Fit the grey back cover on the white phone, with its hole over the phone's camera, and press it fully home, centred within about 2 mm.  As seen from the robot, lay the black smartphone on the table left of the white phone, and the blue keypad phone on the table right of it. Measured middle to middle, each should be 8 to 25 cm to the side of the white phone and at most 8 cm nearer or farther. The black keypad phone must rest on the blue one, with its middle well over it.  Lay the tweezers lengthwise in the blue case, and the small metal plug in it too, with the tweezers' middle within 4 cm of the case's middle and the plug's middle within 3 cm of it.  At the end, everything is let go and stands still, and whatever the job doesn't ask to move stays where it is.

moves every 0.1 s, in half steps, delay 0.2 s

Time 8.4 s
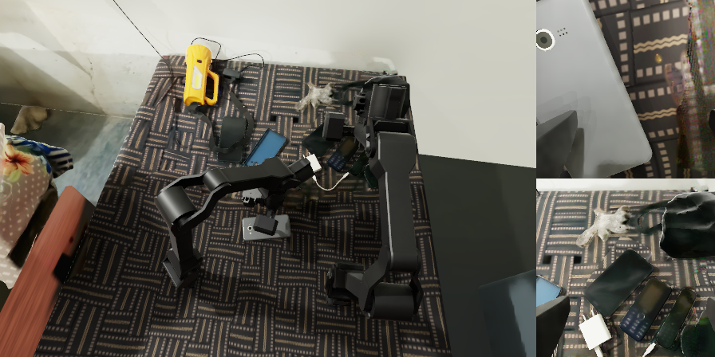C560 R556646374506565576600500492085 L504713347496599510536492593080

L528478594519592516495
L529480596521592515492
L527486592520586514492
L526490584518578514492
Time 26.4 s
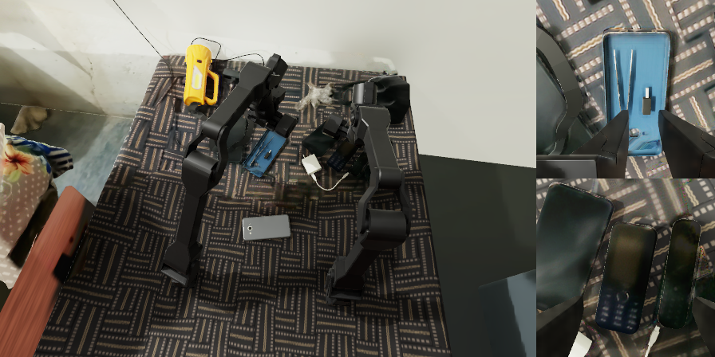C560 R565687389518591538586504450069 L501685402511598519584502446019

R499544513488516507500
R498518507494508502500
R499506503
hold
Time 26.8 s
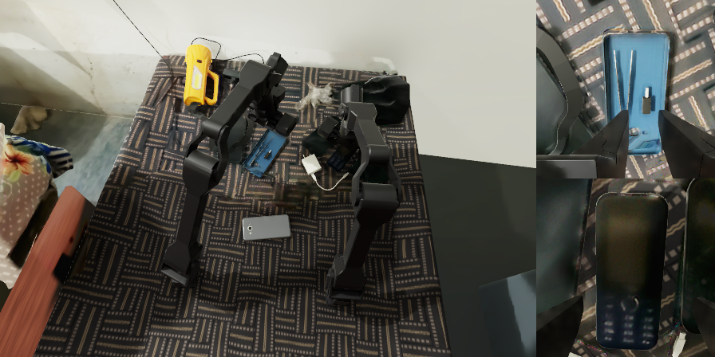C560 R565700392519595524578500438069 L501685403510598519584502446019

hold
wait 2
R505516507496500506500
R507532512494500511500
R505542513493500509500
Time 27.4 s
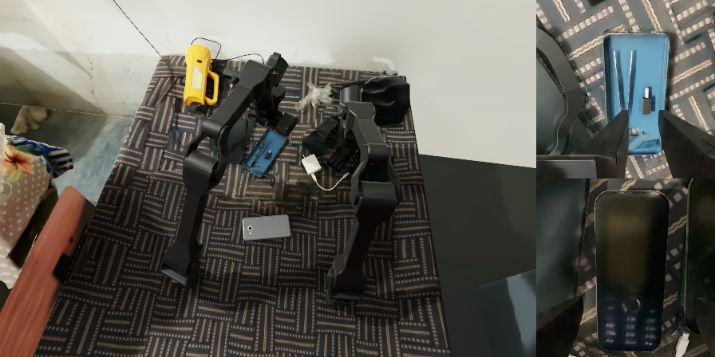C560 R565701393519596523577500437069 L501685403510598519584502446019

R502542512494498507500
R504532509
R503522507
R501510504501500502494
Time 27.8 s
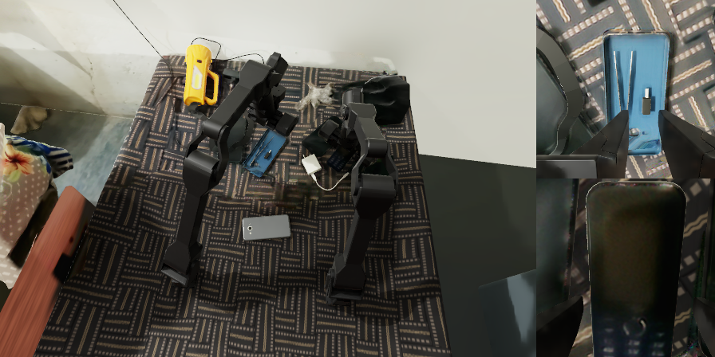C560 R566709395513597519578502437069 L501685403510598519584502446019

R500506500500500500494
R500502500500500500488
R500500500500500500488
R501500502500500500488
